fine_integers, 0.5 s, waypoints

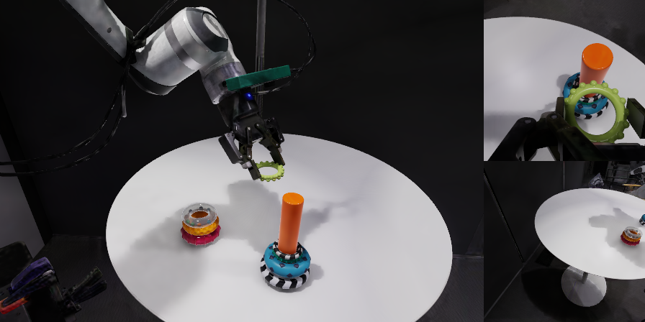R 597 -130 217, -2 -65 -76, -100 3 -1, 66. Camera 178 -487 542, 61 63 -49, 72 -69 0
59656,-13023,21708,17767,-18380,6656,6577

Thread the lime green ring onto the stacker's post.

58410,-20964,21791,18192,-18157,6557,2536
